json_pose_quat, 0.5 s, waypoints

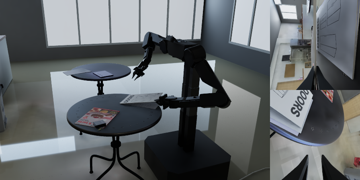R 276 -306 124, 71 41 -57, 70 -34 63, 22. L 245 96 67, 48 -86 -18, -14 13 -98, 3. Camera 983 1690 791, -32 -88 -34, -94 34 0
{"right": {"position": [0.276, -0.306, 0.124], "rotation": [0.084, 0.677, 0.570, 0.457], "gripper": 0.022}, "left": {"position": [0.245, 0.096, 0.067], "rotation": [0.142, -0.216, 0.737, -0.625], "gripper": 0.003}}

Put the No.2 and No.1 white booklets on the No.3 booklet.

{"left": {"position": [0.245, 0.086, 0.072], "rotation": [0.143, -0.210, 0.732, -0.632], "gripper": 0.000}}
